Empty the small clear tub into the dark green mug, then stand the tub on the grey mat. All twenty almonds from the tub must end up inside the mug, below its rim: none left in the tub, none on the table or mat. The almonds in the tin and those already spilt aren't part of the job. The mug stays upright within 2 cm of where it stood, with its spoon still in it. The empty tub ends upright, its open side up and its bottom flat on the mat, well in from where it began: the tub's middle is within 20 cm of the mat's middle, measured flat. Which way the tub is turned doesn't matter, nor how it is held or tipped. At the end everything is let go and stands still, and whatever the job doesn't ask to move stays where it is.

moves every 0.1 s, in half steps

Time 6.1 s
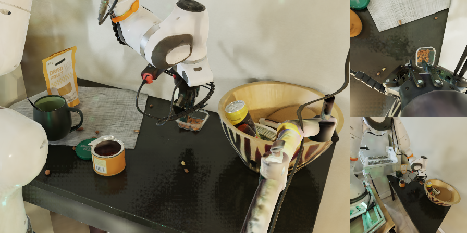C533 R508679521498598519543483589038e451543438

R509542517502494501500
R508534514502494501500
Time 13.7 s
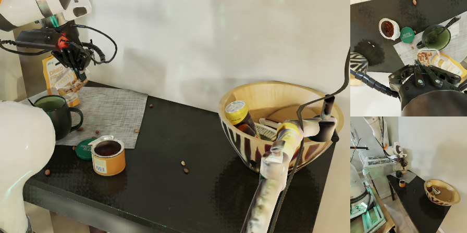C533 R438650523522597509415514551003e426524417

R495492493
R497494496
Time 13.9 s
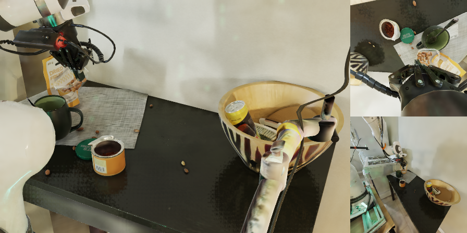C533 R437649522522597510415514551003e426524415

hold
hold
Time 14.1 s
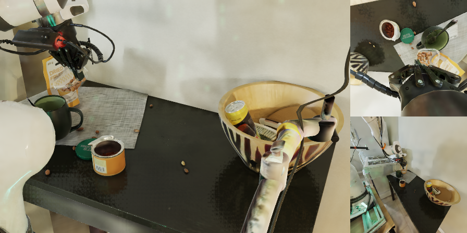C533 R437648522522597510415514551003e426523414

R503504504
R503504504
